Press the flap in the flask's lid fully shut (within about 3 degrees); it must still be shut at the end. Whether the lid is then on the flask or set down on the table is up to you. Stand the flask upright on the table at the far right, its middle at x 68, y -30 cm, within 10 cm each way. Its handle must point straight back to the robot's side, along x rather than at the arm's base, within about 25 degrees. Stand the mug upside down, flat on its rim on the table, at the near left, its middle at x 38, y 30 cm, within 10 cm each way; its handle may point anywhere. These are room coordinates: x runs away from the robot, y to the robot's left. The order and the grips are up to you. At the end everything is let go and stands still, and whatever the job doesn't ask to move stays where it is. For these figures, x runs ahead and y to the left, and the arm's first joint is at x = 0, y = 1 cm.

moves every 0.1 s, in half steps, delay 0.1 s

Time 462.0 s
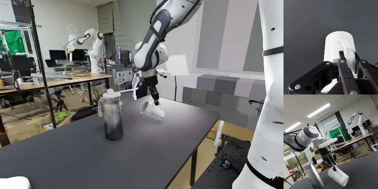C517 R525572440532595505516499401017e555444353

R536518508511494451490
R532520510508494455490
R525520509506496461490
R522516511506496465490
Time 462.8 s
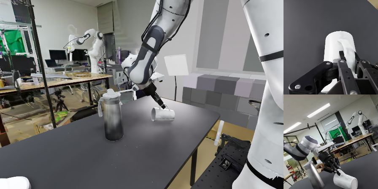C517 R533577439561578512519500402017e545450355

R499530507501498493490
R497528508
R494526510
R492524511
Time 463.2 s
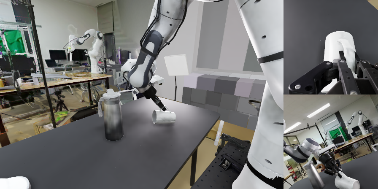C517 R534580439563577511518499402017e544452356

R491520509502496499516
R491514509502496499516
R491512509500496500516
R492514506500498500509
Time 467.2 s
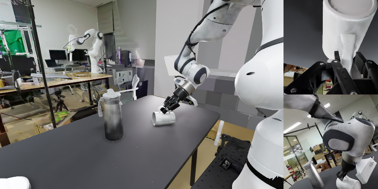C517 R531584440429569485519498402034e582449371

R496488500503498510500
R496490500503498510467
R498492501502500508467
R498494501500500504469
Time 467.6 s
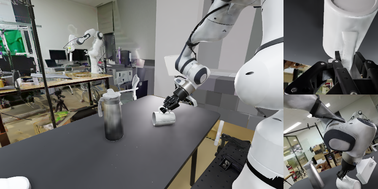C517 R530583440427567485520499402022e583450371

R499498498501500502479
R497500499500500500484
R497500499500500500484
R498500501500500500484
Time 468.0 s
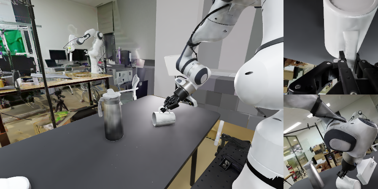C517 R530583440426566485520500402017e584449371

R497500499
R497500499
R500500500
R500500500
R500470500
R500440500
R500440500
R502444499
R504456495
R507468492
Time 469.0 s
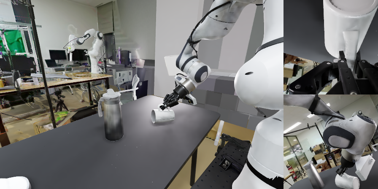C517 R529578441425565486520502402017e583448369

R508478489
R510490488
R510498488
R507502492
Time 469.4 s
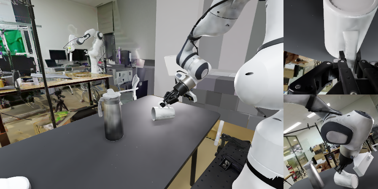C517 R529575440426566485520500402017e583446367

R504504495
R500502500
hold
R498500505
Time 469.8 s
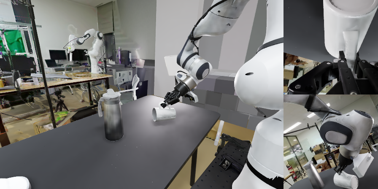C517 R530575439426566485519499402017e583446366

R498500505
R498500505
R498500505
R498500505
R498500505
R498500505
R483492480503496489490
R469486453505492479490
R455480431507488471490
R445478413510488463490
R448476405514488461490
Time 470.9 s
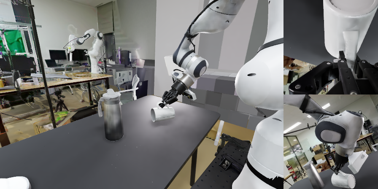C517 R524573434434573482526499403017e580443361

R454476404514490461490
R461480405514490461490
R465482408516490462490
R468484413517490464490
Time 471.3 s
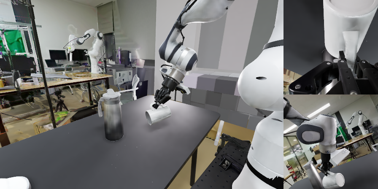C517 R515570420450584480533498406017e574437348

R467488416517490464490
R467490416520490465490
R465492421521490466490
R463494420522490468490
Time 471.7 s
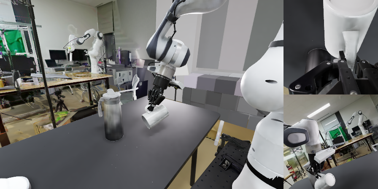C517 R509568408467593483540497408017e572434337

R461494421522490468490
R463494425523490470490
R459496427523488470490
R457496428525488471490
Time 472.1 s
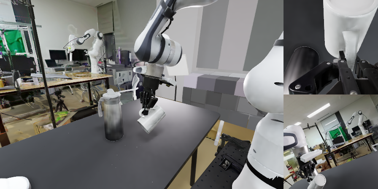C517 R502568395485598488546496411017e570433330

R456498428525488474490
R453502428525488474490
R450504427523486474490
R450506427521486475490
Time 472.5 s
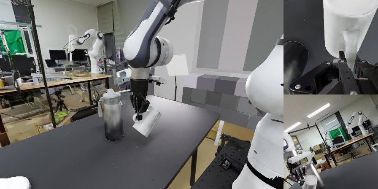C517 R496568385500600498551498414017e569433326

R447508424521486475490
R438510424519486476490
R433514424517486477490
R428518423515486476490
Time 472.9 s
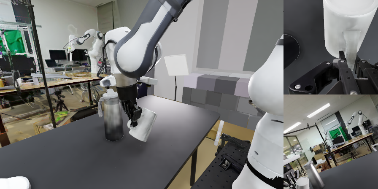C517 R491569373516598513557501418017e565433326

R426522419515486476490
R423524418515486476490
R422530417515486476490
R423536414515486476490
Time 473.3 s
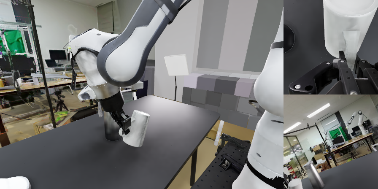C517 R484571362528592526563503422017e557437332

R422540412514486475490
R423544409514486475490
R425548408514486475490
R429550413514486475490
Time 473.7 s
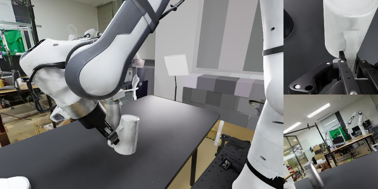C517 R475574351537585538569503427017e545444337

R443544430509490479490
R452544439509490482490
R459538447508492485490
R463534452506492486490
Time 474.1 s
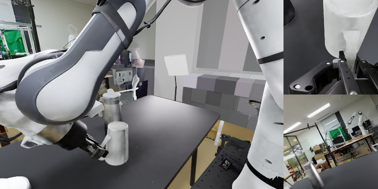C517 R469578343542578547572503431017e532452339

R468532451504492486490
R472528456502494487490
R479526459503494489490
R481526465502494490490
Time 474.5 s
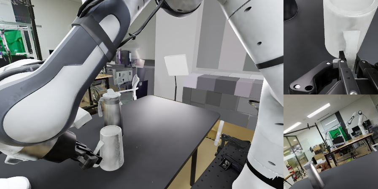C517 R465580340544574551574503432017e526458337

R484524465502494490490
R486524465502494490490
R486524465502494490490
R489522467500494491490
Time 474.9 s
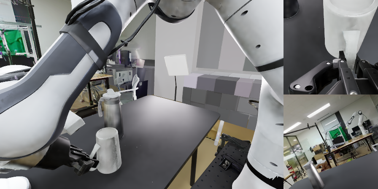C517 R464581338545572553574503433017e523461336

R491520471498496492490
R494518476497496495490
R498516479497496495490
R499516480497496495490
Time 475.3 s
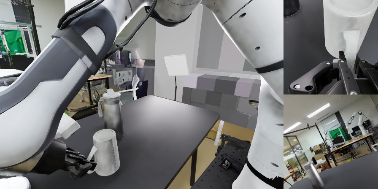C517 R463582337545571554575502434017e521463335

R500516479497496495490
R499514480497496495490
R500510487
R501504493
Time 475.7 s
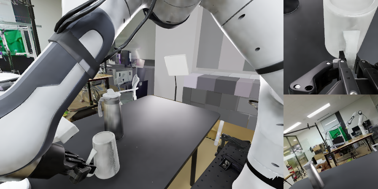C517 R463584334546570554576501435017e520464334

hold
hold
R501496502
hold
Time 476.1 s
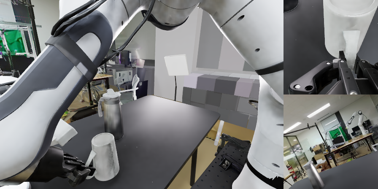C517 R462584334546570554576501435017e519465334

hold
hold
hold
hold
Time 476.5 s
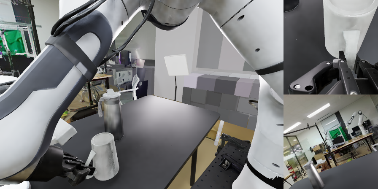C517 R462584334546570554576500435017e519465334

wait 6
R503518501
R503532501
R503538501
R502548499
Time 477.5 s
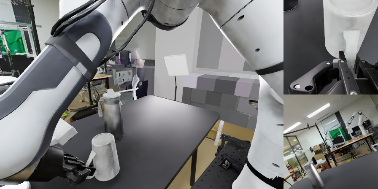C517 R463585334547570554576499435017e519465334

R499552498
R495552496
R494546497
R491542496503498505490
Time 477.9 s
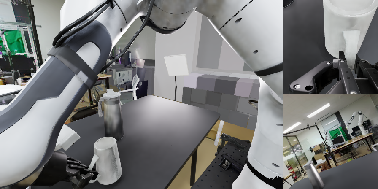C517 R465589334549570552575497434017e518467335

R487540498504498507490
R486540499504498507490
R486540499504500507490
R486536499505500506490
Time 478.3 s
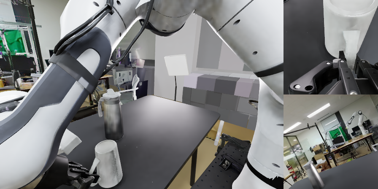C517 R465592334549570552576496435017e517469335

R486530499505500506490
R483526498505500506490
R483524498506500508490
R483522498506500508490
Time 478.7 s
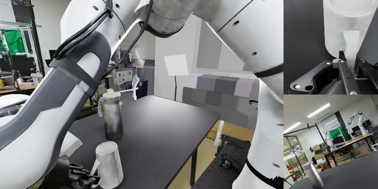C517 R465593334549570552575496434017e516469335

R483522498506500508490
R486520496503500505490
R489516497
R492516497
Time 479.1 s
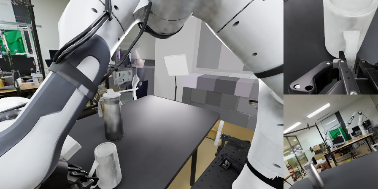C517 R464594334547570554576500434017e516470334

R495514498
R497514499
R500512500
R500512500
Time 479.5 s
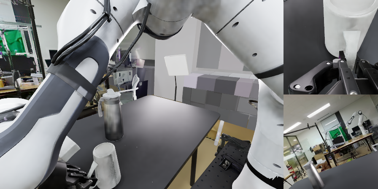C517 R463594334547570554575500434017e515471334

R500512500
R500512500
R500512500
R500512500
R500512500
R500512500
R500512500
R500512500
R500512500498498501528
R500512500498498501528
R502512499498498501527
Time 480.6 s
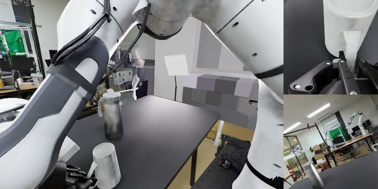C517 R462596334546571554576501435026e515471334

R506502499499500498519
R504492500500502500510
R502486499
R502486499
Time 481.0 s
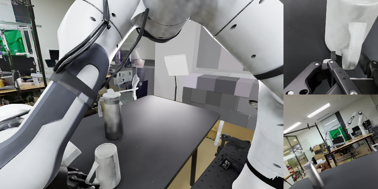C517 R463598334546571554576500435045e514472335

R504486500
R506486499
R506488499
R508490498
